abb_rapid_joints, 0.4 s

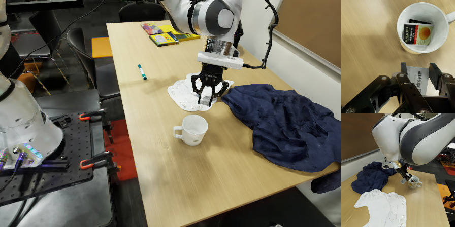R joints -6 31 10 -104 -28 115 -38, 579 -49 129, -24 -35 -90, -83 56 0, 37. Camera 264 -463 581, 28 63 -72, 94 -34 6
MoveAbsJ [-6.4,31.3,10.2,-103.5,-28.1,115.2,-37.6], vmax, fine, tool0;
g_MoveTo 37.4;

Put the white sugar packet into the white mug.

MoveAbsJ [-0.6,34.2,6.7,-99.6,-34.4,101.8,-34.3], vmax, fine, tool0;
g_MoveTo 0.3;
